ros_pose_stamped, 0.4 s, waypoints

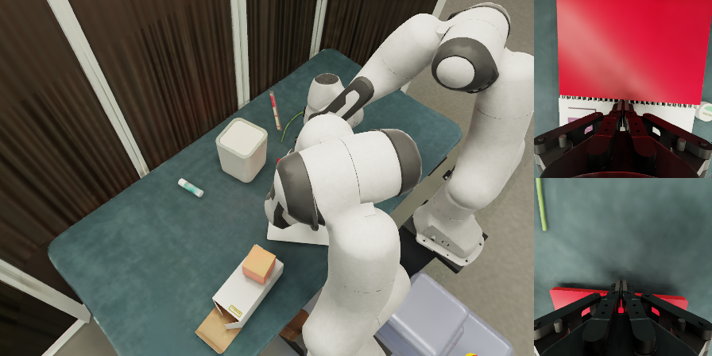R 454 -132 38, -6 13 -99, -76 -65 -4, 1. L 344 26 39, 4 -15 -99, -74 -67 7, 1. Camera 1 499 1107, 39 -36 -85, -68 -74 0
right_pose: {position: {x: 0.4537, y: -0.1316, z: 0.0380}, orientation: {x: -0.907, y: 0.415, z: 0.054, w: 0.047}}
right_gripper: {position: 0.0012}
left_pose: {position: {x: 0.3438, y: 0.0257, z: 0.0391}, orientation: {x: 0.912, y: -0.402, z: 0.050, w: 0.060}}
left_gripper: {position: 0.0012}

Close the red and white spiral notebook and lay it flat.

right_pose: {position: {x: 0.4361, y: -0.1358, z: 0.0680}, orientation: {x: -0.885, y: 0.458, z: 0.069, w: 0.047}}
right_gripper: {position: 0.0001}
left_pose: {position: {x: 0.3650, y: 0.0265, z: 0.0891}, orientation: {x: 0.872, y: -0.454, z: 0.150, w: 0.102}}
left_gripper: {position: 0.0000}
